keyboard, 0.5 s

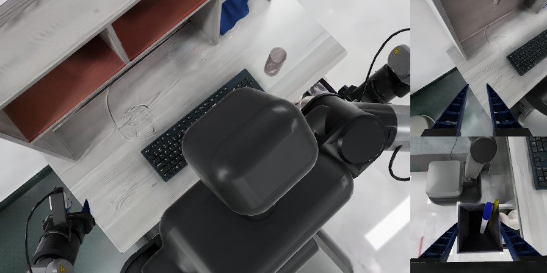R 433 1169 284, -38 87 -33, -66 0 75, 80. L -344 1047 11, -7 79 61, 99 0 11, 38. Camera 1246, 0 98 19, 100 0 0

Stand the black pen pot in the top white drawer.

R> a1 f57 x41
